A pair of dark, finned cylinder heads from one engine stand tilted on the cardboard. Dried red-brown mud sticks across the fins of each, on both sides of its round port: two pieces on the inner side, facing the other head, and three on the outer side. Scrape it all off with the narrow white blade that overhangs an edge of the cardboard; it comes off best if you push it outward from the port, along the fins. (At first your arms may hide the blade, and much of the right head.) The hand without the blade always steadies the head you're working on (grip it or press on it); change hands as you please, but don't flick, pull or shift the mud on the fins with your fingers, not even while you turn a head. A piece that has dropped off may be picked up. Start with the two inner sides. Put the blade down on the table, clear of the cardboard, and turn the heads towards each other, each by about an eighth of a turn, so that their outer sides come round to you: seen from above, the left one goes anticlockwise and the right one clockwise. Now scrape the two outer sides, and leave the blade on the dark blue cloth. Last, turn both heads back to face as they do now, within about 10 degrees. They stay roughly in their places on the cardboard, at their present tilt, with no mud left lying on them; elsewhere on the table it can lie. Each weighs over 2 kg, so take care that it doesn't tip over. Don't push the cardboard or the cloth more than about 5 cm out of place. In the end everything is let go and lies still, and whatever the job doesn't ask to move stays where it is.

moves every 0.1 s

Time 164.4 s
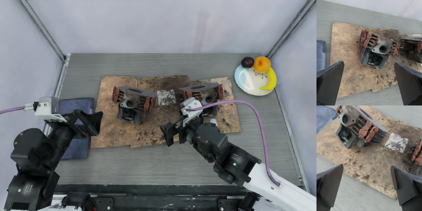C564 R510654309442530576581511557086 L443638310521523595594467488087

R513512501497502497468 L512498507498507502460
R526523501495504494468 L524496515496513504460
R541535502492507491476 L538495526493520506460
R553537504491510491500 L548489533492526507460
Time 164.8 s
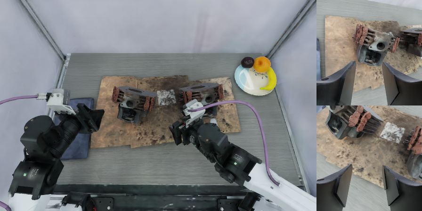C564 R517663309448539576584509553055 L449642316529534589593469481038

R560535505491512491500 L554483538494529507460
R564536505490513491500 L557482541496530506471
R566539502489514490500 L560486541497530505494
R567541499487514490500 L561487540499530504500
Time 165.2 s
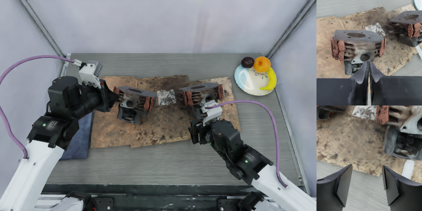C564 R537675311465551578592506538055 L466643331549546574587470461000

R566541496486515491500 L561492540500529503500
R565539495486516492500 L561495539501529502500
R559540496487515493500 L562500537502528501500
R554541496488514494500 L562503536502527500500
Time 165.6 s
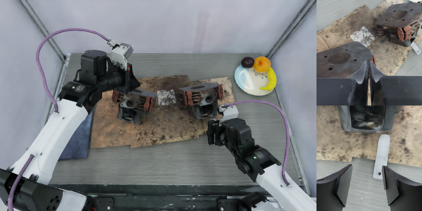C564 R558687310484565575598504518055 L484648345564551557576471442000

R540539499491511496500 L563507533503527499500
R529537501494509497500 L563509531504527498500
R514528503498505498500 L562513528505526497500
R506518506502502500500 L562516525506526497500
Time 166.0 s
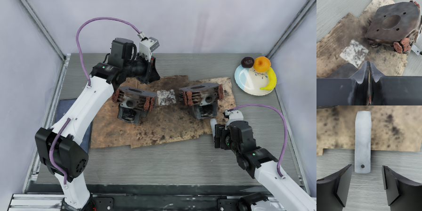C564 R567701307493574567600501508055 L503657357575551541561470426000

R502505510505501501500 L562518522508526496500
R501498511506501501500 L562520520509526495500
R500494510505501501500 L556521516510523494500
R500494509504500500500 L550520514510520493500
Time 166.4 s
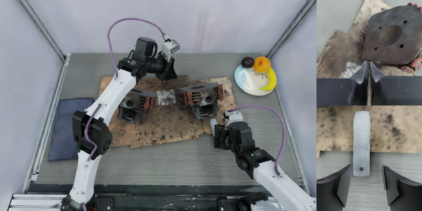C564 R568702308494572569600502508055 L521669365584548527543473414000

R500496507503500500500 L538517509509515494500
R500496507503500500500 L530509508510511494500
R500496506503500500500 L518500504508507495500
R501496504 L511493502507505495500
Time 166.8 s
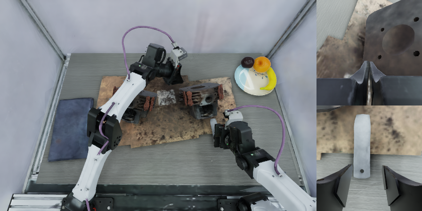C564 R567702309493571570600502508055 L528679367586547521537473411000

R501497503 L508487502507504495500
R501499501 L506488500506504495500
L505489498504504496500
L505488498504504497500
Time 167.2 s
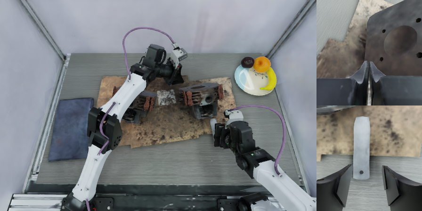C564 R568701310493570571600502508055 L528681367586545522536475410000

L505483498504503496500
L505483498504503496500
L504484499504503497500
L503486498503502497500
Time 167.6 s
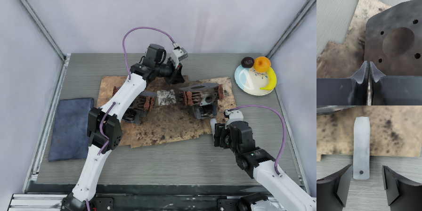C564 R568701310493570571600502508055 L529680367587544521534475409000

L502487498503502498500
L501488499
L500490499
L500491499
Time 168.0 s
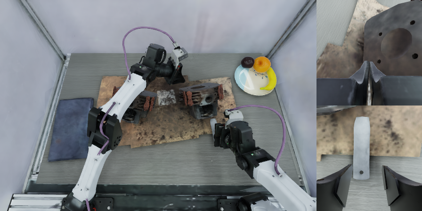C564 R568701310493570571600502508055 L529679367588542520532476409000

L500491500
L500492500
L500494500
L500497500
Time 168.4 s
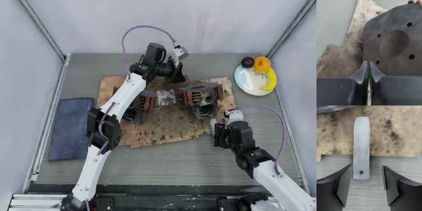C564 R568701310493570571600502508055 L530677367589542520532477408000

hold
hold
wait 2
R499502499500502500500
R497505498501503500500
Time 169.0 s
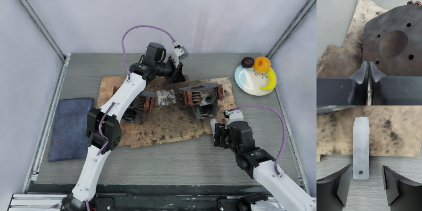C564 R568701310494570571600501507055 L530677367589541520532477408000

R496507498501504500500
R494509497501504501500
R493508498501504502500
R493507499501504502500
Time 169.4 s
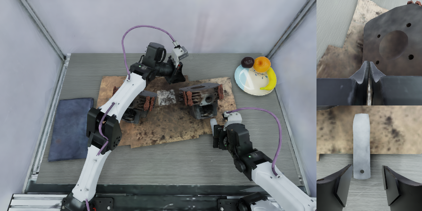C564 R567703309496570572600500505055 L530677367589541520532477408000

R493509499500503502500
R493510499
R495510500
R496510500
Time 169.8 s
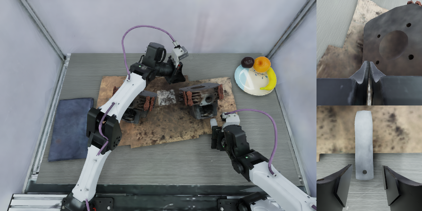C564 R566705308497570571600500504055 L530677367589541520532477408000

R497510501
R497509500500500502500
R497510500
R497510500
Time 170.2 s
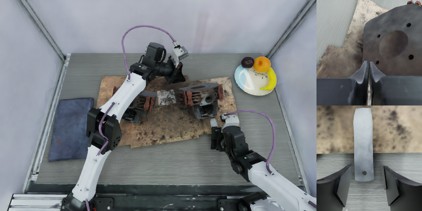C564 R566708308497570571600500504055 L530677367589541520532477408000

R497509500
R497510500499499501500
R497510500
R497510500
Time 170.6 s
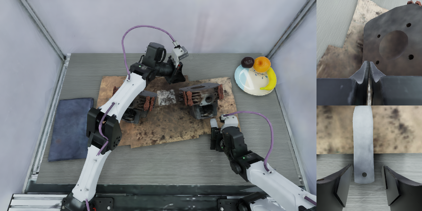C564 R566710308497570571600500504055 L530677367589541520532477408000

R498508500
R498505500
R498504499
R497504498
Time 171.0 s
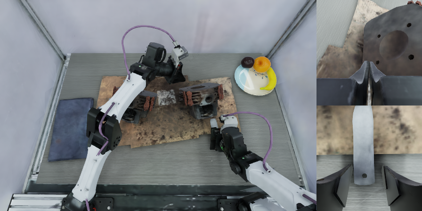C564 R566710309497570572600500504055 L530677367589541521532477408000

R497504498
R497504498
R497504498
R498504498
R499504497
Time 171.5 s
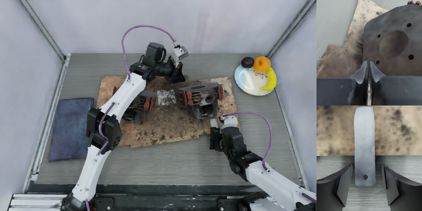C564 R566710309496569572600501504055 L530676367589541521532477408000

R500504497
R500504496
R500504496
R501504496498500499460
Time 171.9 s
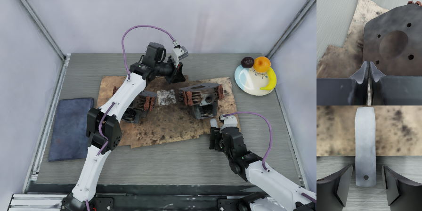C564 R565710309496569572600501504055 L530676367589541521532477408000

R501503497498500500460
R501503497498500500460
R501503496498500499469
R501503496498500499469
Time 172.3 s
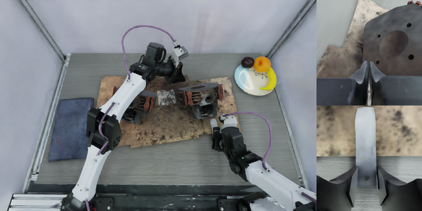C564 R565710309496569572600501505032 L530676367589542521532477408000

R501503496498500499469
R501503496 L500499501
R501503496 L500498502
R502504495497500499490 L501497500502499499500
R502505494496500499490 L501501498503499499500
R503501488495500498490 L501511494
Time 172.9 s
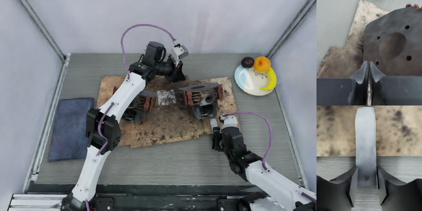C564 R565710309496569572600501505032 L529675367589541521533478408000

R505497482493500498490 L501512491501499499500
R506488474493501497490 L502511492501499499500
R507479469493501497490 L501510492
R505465469495501498490 L501509494
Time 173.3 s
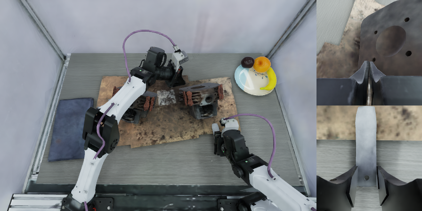C564 R567709301496574567600500506032 L530679363588542521533478408000

R503452473498501499490 L501510494500498499500
R496440478500495500490 L502509495
R490432481501489501490 L502509495
R484432484497480500490 L502510494
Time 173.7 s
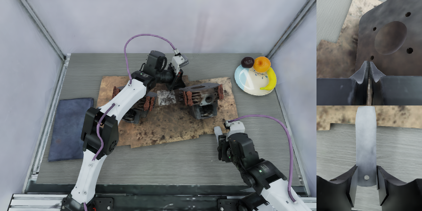C564 R565695294491575565599501512032 L530682362588542522533478408000

R478436485493473499490 L501510493
R475437494489469498490 L500512493500499499500
R473438502487467498490 L500512492499500499500
R473439518487469499490 L501514491
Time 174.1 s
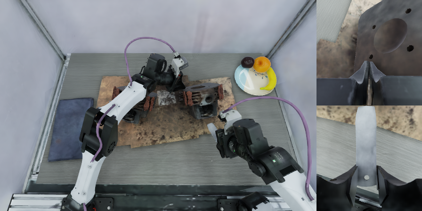C564 R559679294478581555594503533032 L530683361588541523534479408000

R474440531488472500490 L501517490497501500500
R480445539493478501490 L501517490496501501500
R482449542497482502490 L500516490496501501500
R488460533500487503490 L500516489495501501500
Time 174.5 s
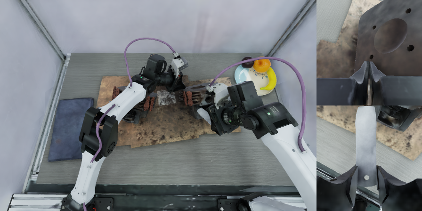C564 R551665309468587537584508553032 L530684361588540524534480408000

R491467525501490503490 L500516489495501501500
R496476512502494502490 L500516489495501501500
R498480505503496502490 L500516489495501501500
R499482501504497502490 L500516490495501502500
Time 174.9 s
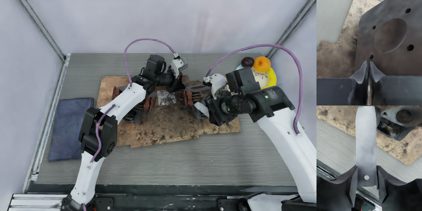C564 R549662313466588533582510557032 L530684361589539524533481408000

R500482502505498502490 L500516490494501502500
R499482503506498502490 L500516490493501502500
R499481504506498502490 L500515490493501502500
R499483504506499502490 L500515491494501502500
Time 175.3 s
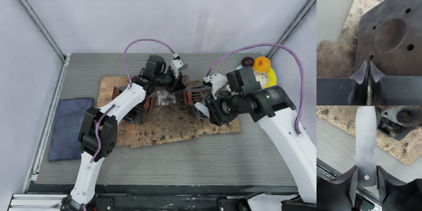C564 R549661313466588533581510558032 L530684361589539525534481408000

R499486503505499502490 L500515491494501502500
R500492501503500501490 L500515491494501503500
R501495500 L500515491494501503500
R501495499 L500515491494501503500
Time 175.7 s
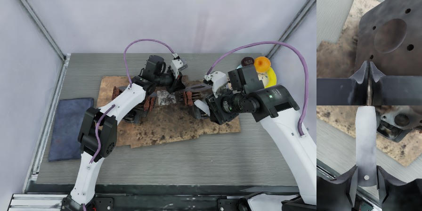C564 R549659314465587535580509559032 L530684361589538525534481408000

R501496500 L500515491493501503500
R500498500 L500515491494501503500
L500514491494501503500
L500514492494501502500
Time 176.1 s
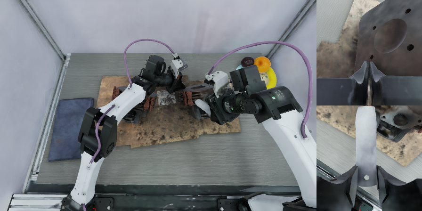C564 R549657314464586536580509559032 L530684361589538525534481408000

L500514492494501502500
L501514492494501503500
L500515491494501503500
L500515491494501503500
L500514492494501502500
L500514491494501503500
L500514491494501503500
L500515491494501503500
R498509506500499502490 L500514491494501503500
R497518511501497503490 L500514492494501502500
R498526513500497504490 L500514492494501503500
R500535513498496503490 L500514492494501503500
R501530511498497502490 L500514491494501503500
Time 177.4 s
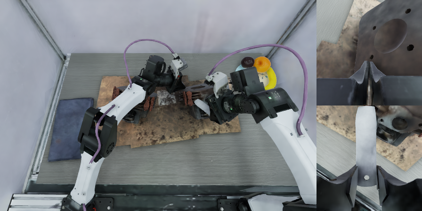C564 R550662316462585536580510559032 L530684361589538525534481408000

R500525510498497501490 L501514492494501502500
R500520509 L501514492494501502500
R501519509 L500514492494502503500
R502519508 L500514491494502503500
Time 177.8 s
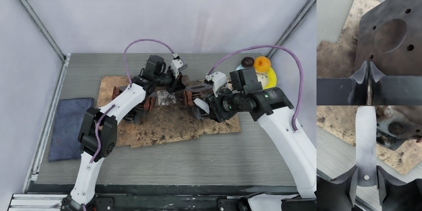C564 R550665319461584537579510560032 L530684361589538525534481408000

R502521508 L500514491494502503500
R501522508497499500490 L501514492495502502500
R500522508498500499490 L501513492495502502500
R496522506498503497490 L501513492495502502500
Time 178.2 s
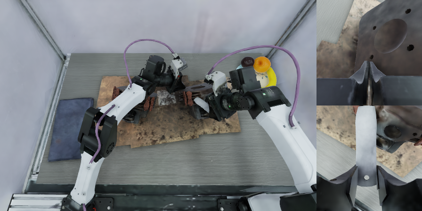C564 R551667321461585536579511560032 L530684361589538525534481408000

R493522505498506494490 L500514491494502503500
R490521505499508493490 L500514491494502503500
R488520505500509492490 L500514491494502503500
R487518507500510492490 L501513492495502502500
